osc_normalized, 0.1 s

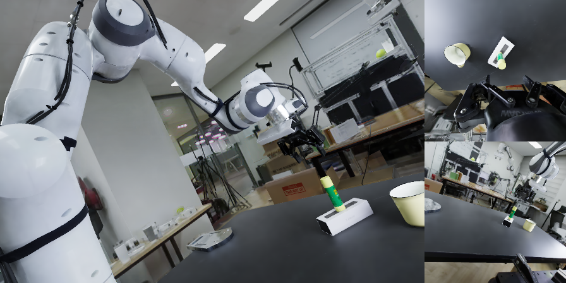R 706 -92 234, 28 -3 -96, 14 99 1, 85. Camera -64 -460 381, 72 70 6, 65 -63 -44

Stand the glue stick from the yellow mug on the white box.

[0.000, 0.000, 0.000, 0.000, 0.000, 0.000, -1.00]
